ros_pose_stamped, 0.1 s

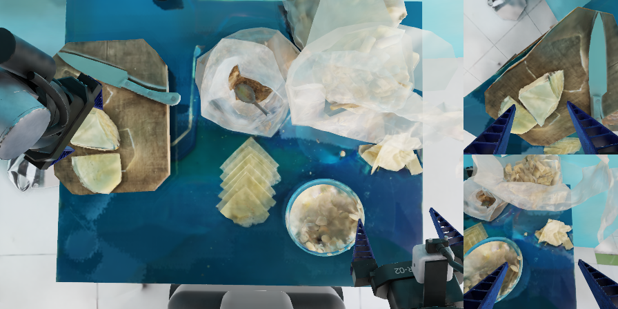R 246 -215 93, 80 14 -58, 16 -99 -1, 103. L 379 251 88, 1 -1 -100, 83 -56 1, 75. Camera 305 -2 870, 4 4 -100, 1 -100 -4
right_pose: {position: {x: 0.2456, y: -0.2150, z: 0.0934}, orientation: {x: -0.886, y: -0.068, z: -0.457, w: 0.043}}
right_gripper: {position: 0.1034}
left_pose: {position: {x: 0.3791, y: 0.2505, z: 0.0880}, orientation: {x: 0.882, y: 0.472, z: 0.004, w: 0.006}}
left_gripper: {position: 0.0752}

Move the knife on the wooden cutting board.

left_pose: {position: {x: 0.3911, y: 0.2284, z: 0.1176}, orientation: {x: 0.868, y: 0.495, z: 0.037, w: -0.011}}
left_gripper: {position: 0.0741}
